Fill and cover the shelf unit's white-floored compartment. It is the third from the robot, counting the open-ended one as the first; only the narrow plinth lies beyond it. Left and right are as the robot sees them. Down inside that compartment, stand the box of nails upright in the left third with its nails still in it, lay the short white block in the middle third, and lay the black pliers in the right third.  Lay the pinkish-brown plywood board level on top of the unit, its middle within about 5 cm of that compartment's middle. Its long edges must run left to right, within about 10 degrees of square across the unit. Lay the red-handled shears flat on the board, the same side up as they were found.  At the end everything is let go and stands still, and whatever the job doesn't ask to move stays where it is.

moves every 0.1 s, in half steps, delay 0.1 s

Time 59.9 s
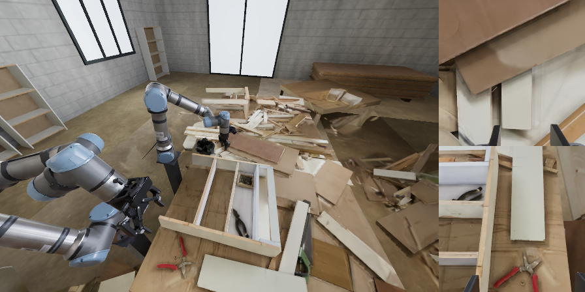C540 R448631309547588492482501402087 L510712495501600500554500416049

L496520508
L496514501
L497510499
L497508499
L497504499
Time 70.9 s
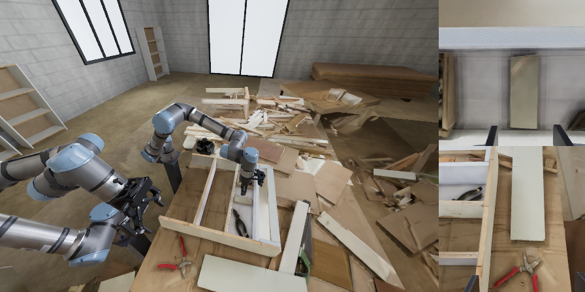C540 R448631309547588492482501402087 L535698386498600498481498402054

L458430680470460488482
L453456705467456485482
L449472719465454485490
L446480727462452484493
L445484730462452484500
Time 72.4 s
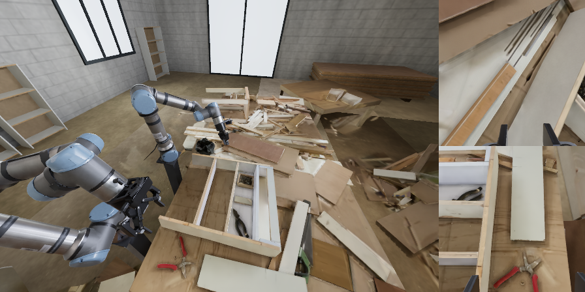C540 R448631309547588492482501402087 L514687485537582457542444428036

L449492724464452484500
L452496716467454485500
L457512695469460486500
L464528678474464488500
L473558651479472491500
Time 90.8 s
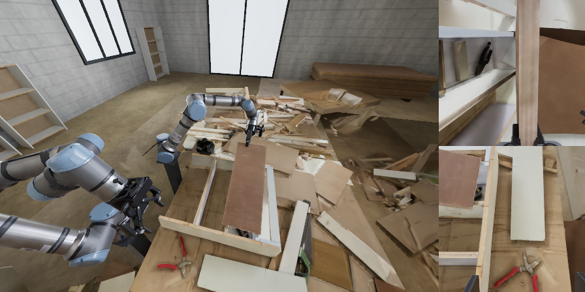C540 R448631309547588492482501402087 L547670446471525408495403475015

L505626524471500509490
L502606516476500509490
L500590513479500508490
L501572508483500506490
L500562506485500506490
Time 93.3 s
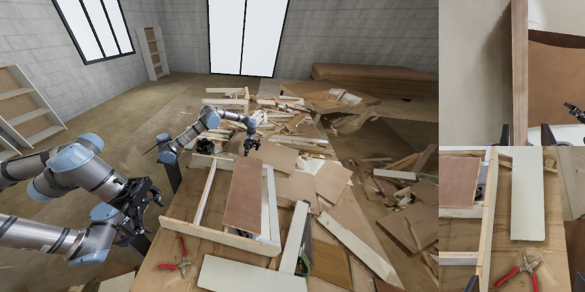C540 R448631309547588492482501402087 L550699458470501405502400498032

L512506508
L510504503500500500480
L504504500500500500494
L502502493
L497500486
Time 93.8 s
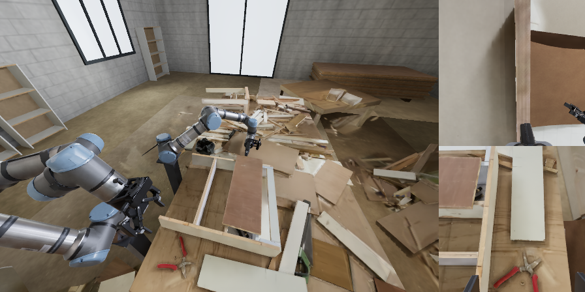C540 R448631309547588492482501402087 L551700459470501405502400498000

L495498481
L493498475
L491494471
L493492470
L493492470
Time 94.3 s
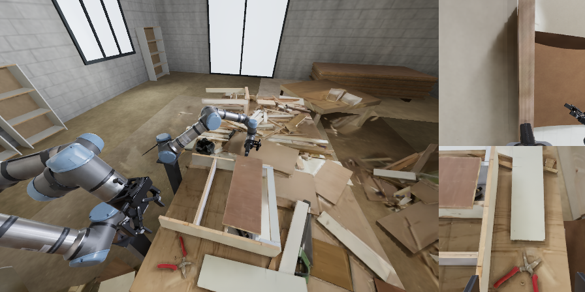C540 R448631309547588492482501402087 L550700457470501405502400498000

L493494470
L491494471
L491494469
L491492469
L491492469
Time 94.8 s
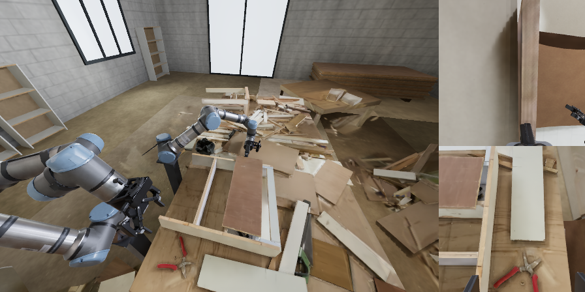C540 R448631309547588492482501402087 L549700453470501405502400498000

L493492470
L493492470
L494492477
L496492482
L496492489
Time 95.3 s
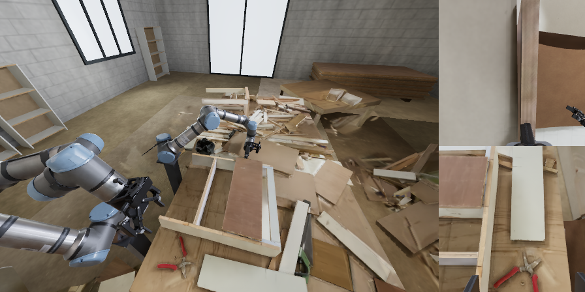C540 R448631309547588492482501402087 L548700449470501405502400498000

L497494493
L498494494
L499494496
L499494496
L499494498
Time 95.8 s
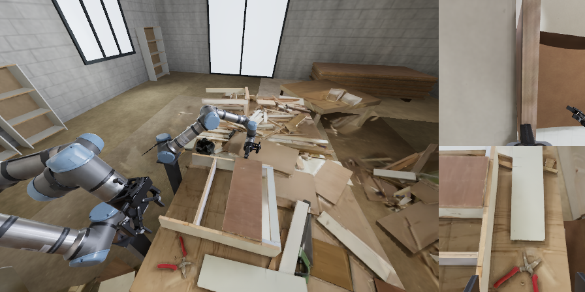C540 R448631309547588492482501402087 L548700448470501405502400498000

hold
hold
hold
hold
R494526496501500504460 L506498521
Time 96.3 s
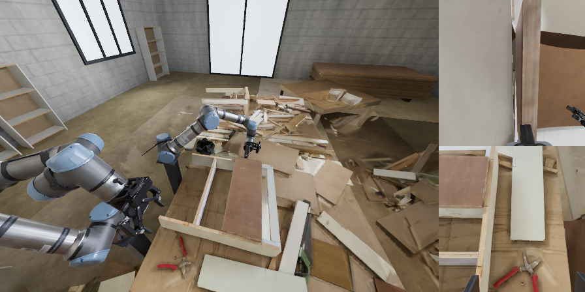C540 R448631309547588492482501402087 L548699448470501405502400498000

R491554493502500510460 L511496541
R482600485504502518460 L515488563503500501500
R474638482505502524490 L514484578504500500500
R468668478506504528460 L508466580514498497500
R465688475506504532468 L503448578523496494500
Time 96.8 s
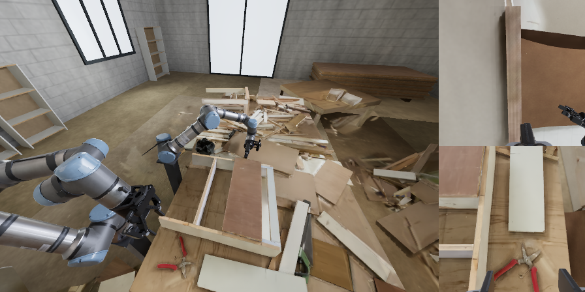C540 R446644307541591493481501402048 L550697455470502405502400497000

R462698473506504532482 L497428572534494489500
R461704474506504534484 L490410566542494487500
R460704472506502534490 L487410558542494487500
R458706473506502534500 L487414552540494487500
R458706473509502535500 L491438538531496491500
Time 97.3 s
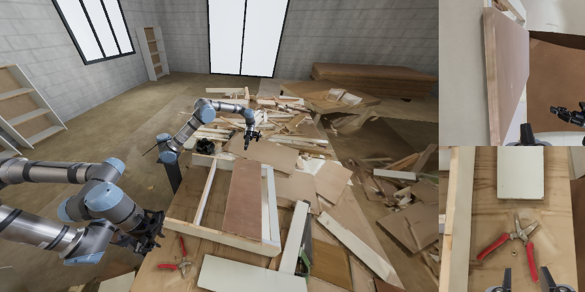C540 R441673303524597495479500402030 L549685465473522406497402478000

R458706473509504535500 L493460526521496494500
R458700473508504533500 L497480516512498498500
R461694474508504533500 L498492511506498498500
R466664478506502528500 L500498506
R470636483505502524500 L500500506
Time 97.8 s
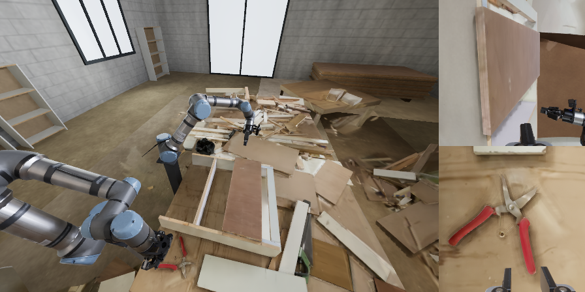C540 R435703299507600499477500403030 L548680467475530408495405470000

R479592489504502516500 L500500504
R486558492502500510500
R492532496
R495516498
R497508499
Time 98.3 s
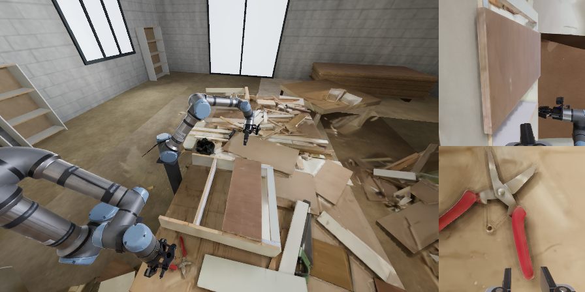C540 R432714298500600500477500403030 L548680468475531408494405470000

R497504499
hold
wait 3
R519518499500498500500
R535536498500494500500
R548554497500490500500
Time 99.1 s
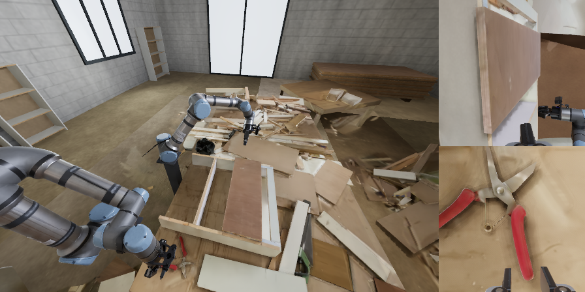C540 R433716298500600500477500403030 L548680468475530408494405470000

R556566496499488498500
R550566496499490498500
R539562496499492498500
R525558497
R513556500
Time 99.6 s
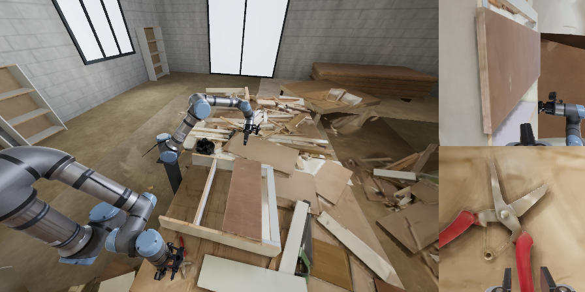C540 R440725297500600500482500402030 L548680468475530408494405470000

R506542500
R503528501
R503516501
R501508502
hold
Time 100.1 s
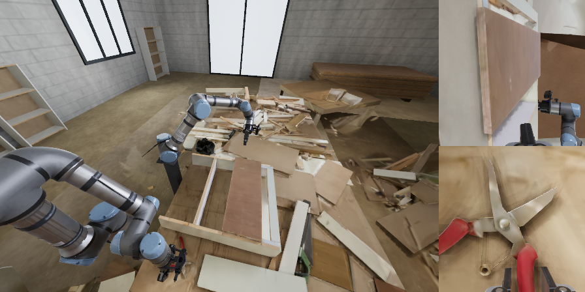C540 R441730297500600500483500401030 L548680468475530408494405470000

hold
hold
hold
hold
R500498500500500500469
R500498500500500500469
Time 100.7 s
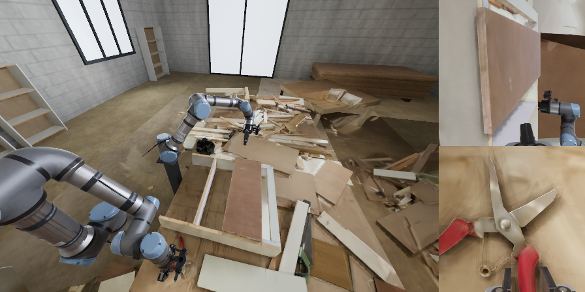C540 R441731297500600500483500401030 L548680468475530408494405470000

R500498500500500500469
hold
R502498499500500500480
R502498499500500500483
R501476497500500500483
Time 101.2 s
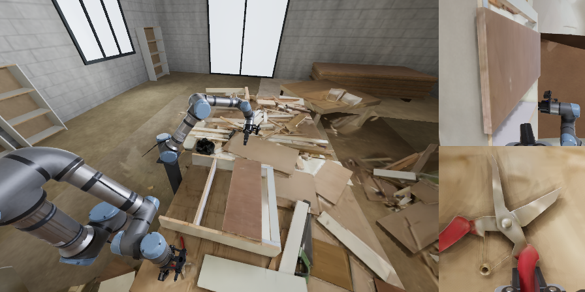C540 R441731297500600500483500401016 L548680468475530408494405470000

R500452496500500500483
R502426493
R503406490
R508374488
R512348485
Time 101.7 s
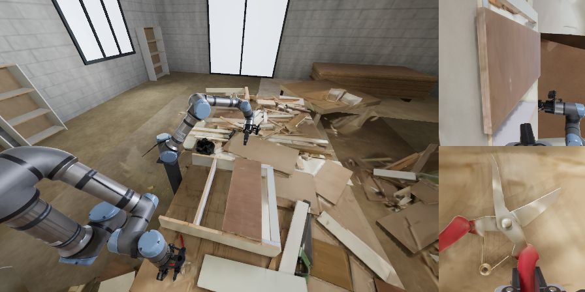C540 R441721296500600500483500401016 L548680468475530408494405470000

R515322484
R517304483
R539306501500498500490
R559312521500496500490
R594358559501492502490
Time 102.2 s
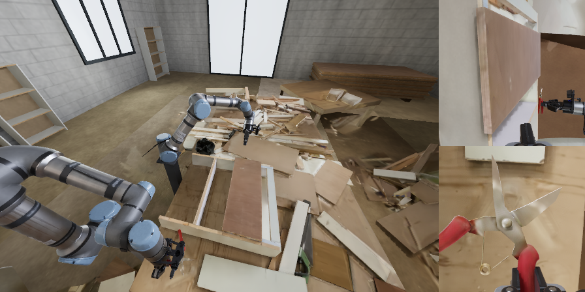C540 R445694295500600500483500401016 L548680468475530408494405470000

R627402594501488502490
R652446621501486502490
R667476640501484502490
R675494650501484502490
R679504655501482502490
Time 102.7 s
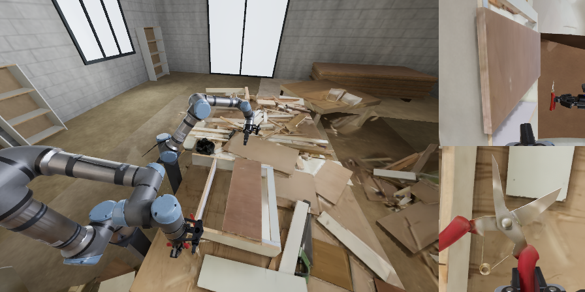C540 R466682310499600500490500401016 L548680468475530408494405470000

R683508658501482502490
R683510660503482501490
R683512660503482501490
R683512660503482501490
R683514658501482502490
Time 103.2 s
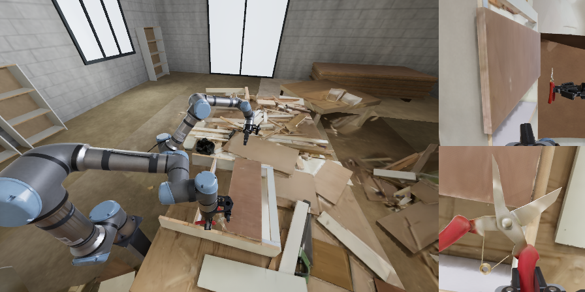C540 R493683333499600501499501400016 L548680468475530408494405470000

R683514658501482502490
R677514654501484502490
R673514649501484502490
R645512627501486502490
R620512605501488502490
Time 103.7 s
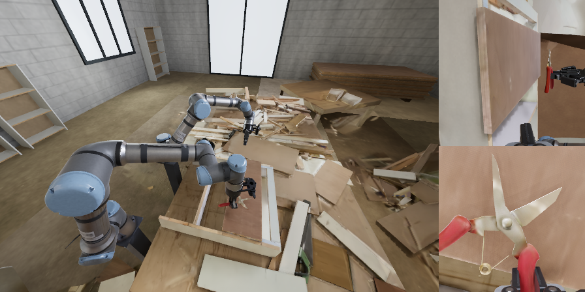C540 R520684356498600501508501400016 L548680468475530408494405470000

R580510573501492502490
R549508546
R526506524
R513506512
R507504506
